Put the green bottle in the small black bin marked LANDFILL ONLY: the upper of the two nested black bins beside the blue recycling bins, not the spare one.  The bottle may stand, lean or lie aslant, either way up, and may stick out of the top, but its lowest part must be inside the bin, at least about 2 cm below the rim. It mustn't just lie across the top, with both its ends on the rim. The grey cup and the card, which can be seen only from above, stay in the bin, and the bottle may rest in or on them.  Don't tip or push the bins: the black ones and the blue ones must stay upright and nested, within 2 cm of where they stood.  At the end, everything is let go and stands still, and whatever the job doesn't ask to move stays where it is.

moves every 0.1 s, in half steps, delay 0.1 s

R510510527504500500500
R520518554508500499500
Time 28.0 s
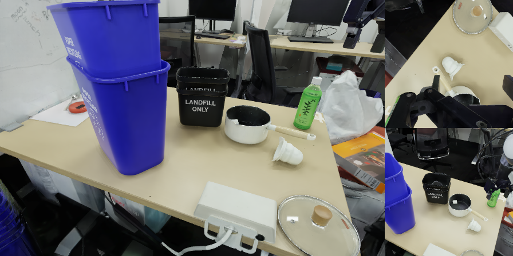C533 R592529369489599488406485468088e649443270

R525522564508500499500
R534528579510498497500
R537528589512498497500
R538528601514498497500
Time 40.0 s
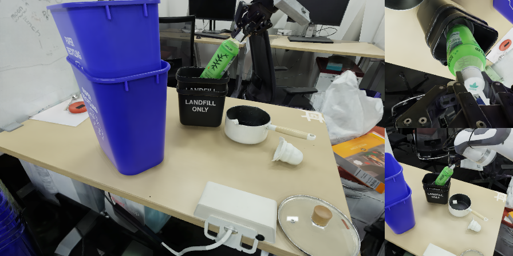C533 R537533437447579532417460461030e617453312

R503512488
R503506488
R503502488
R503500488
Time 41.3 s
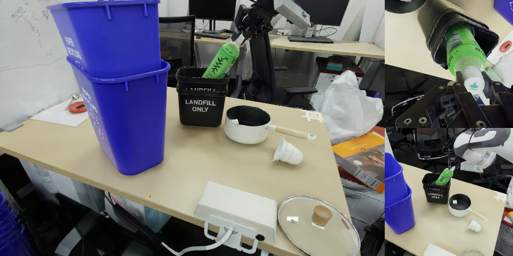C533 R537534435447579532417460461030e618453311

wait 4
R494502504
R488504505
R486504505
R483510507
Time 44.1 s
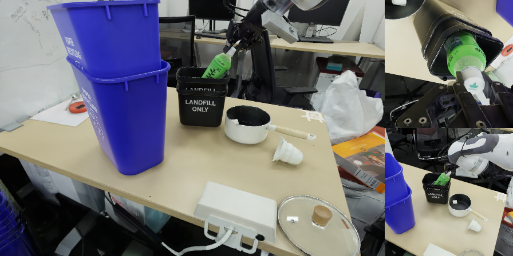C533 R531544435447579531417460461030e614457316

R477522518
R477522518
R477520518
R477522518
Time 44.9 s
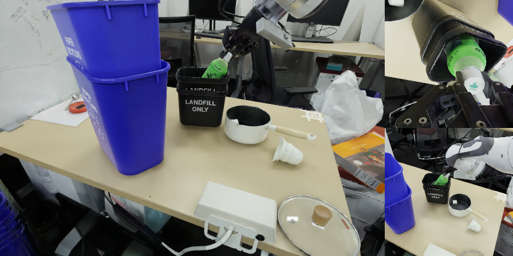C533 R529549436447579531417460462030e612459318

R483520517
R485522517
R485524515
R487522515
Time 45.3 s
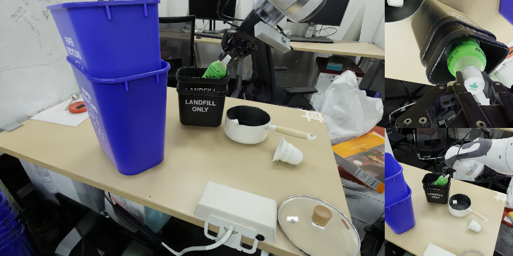C533 R528551436447579531417460461030e611459319

R487524515
R489526515
R489524513
R491526513
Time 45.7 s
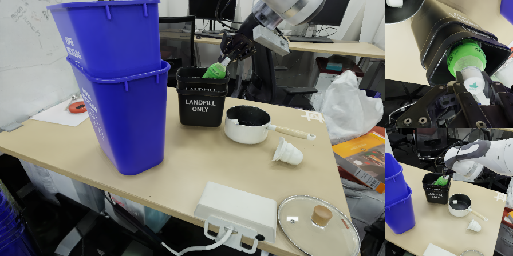C533 R528553436447579532417460461030e610460320

R491528513
R500500500
hold
hold
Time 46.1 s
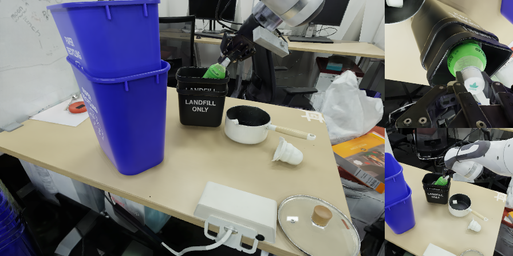C533 R528553436447578532417459461030e610460320

hold
R500500500500500500524
R500500500500500500524
R500500500500500500524
R500500500500500500517
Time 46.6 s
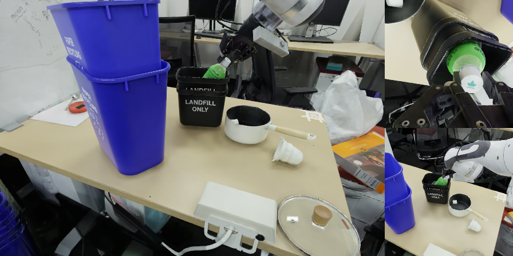C533 R528553436447578532417459461045e610460320

R500500500500500500509
hold
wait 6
R515474491500500500507
R531446484500500500507
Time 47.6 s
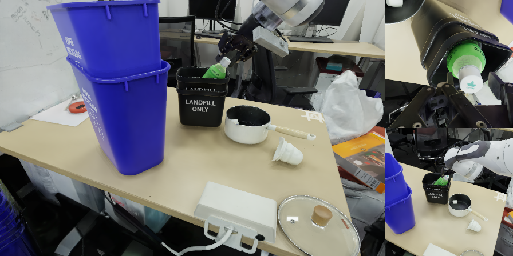C533 R528552436447578532417459461056e611459319

R544408477500500500518
R555382468498500498514
R555374464496500498524
R551378462494500498515
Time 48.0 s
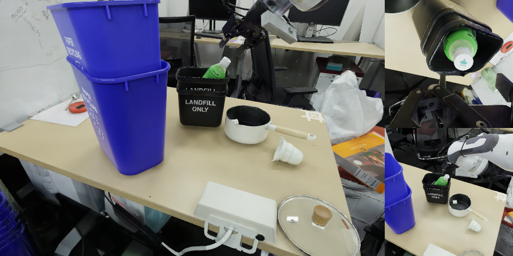C533 R533537436446577534418460460075e615455314

R537422467492500497513
R524464476492500497506
R513500483492502497500
R509516491494502496500
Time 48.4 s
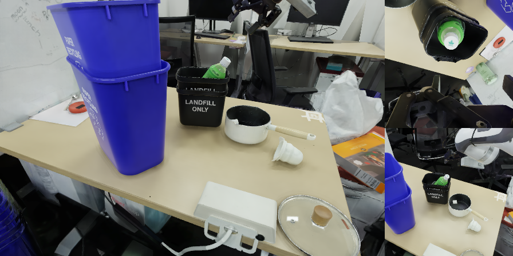C533 R537525432445577533418459460088e620450307

R506518494494502496500
R504512498
R502506500
hold
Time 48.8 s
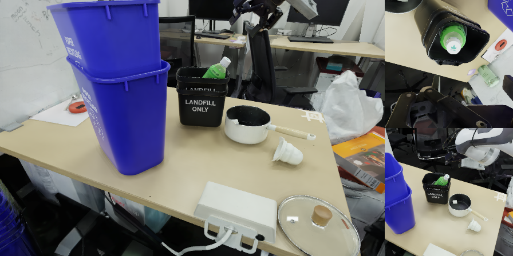C533 R538527431447578532417460461088e620450307

hold
R496500502
R496498502
R496498504
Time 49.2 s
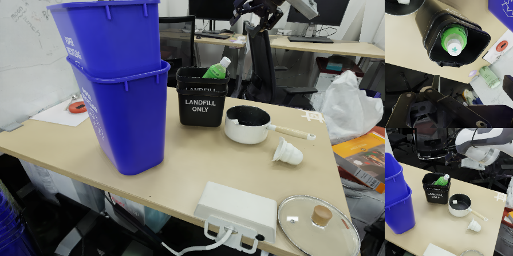C533 R538528431447579532417460462088e620450307

R498498504
R498498504
R498498504
R498500504
hold
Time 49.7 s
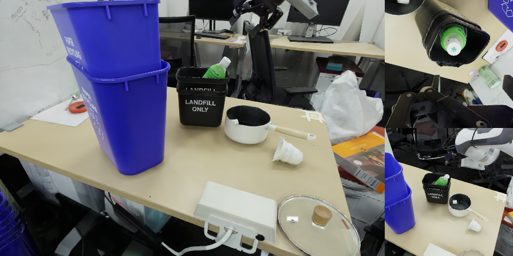C533 R538527431447579532417460461088e620450307

hold
hold
hold
hold
hold
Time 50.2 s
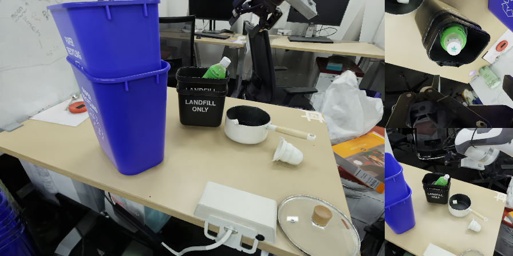C533 R537528432447579532417460461088e620450307

hold
hold
hold
hold
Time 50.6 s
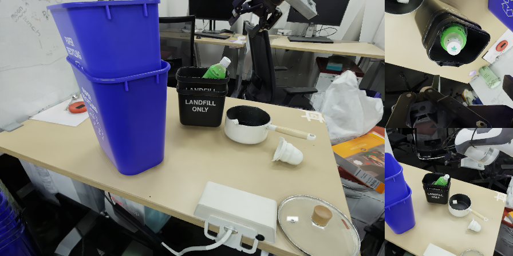C533 R537528432447579532417460461088e620450308

hold
hold
hold
hold
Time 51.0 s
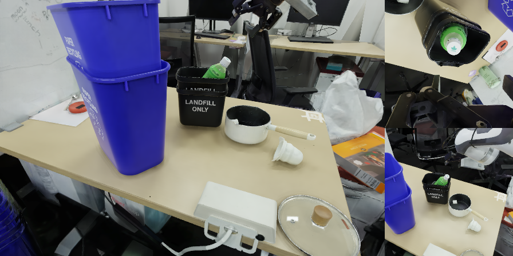C533 R537528432447579532417460461088e620450308

hold
hold
hold
hold
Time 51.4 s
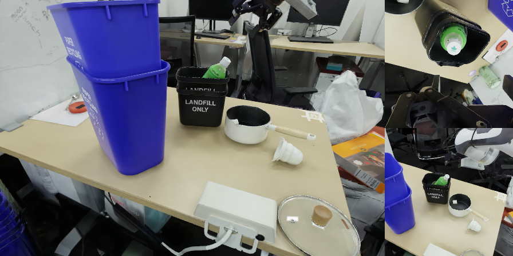C533 R537528432447579532417460461088e620450308

done
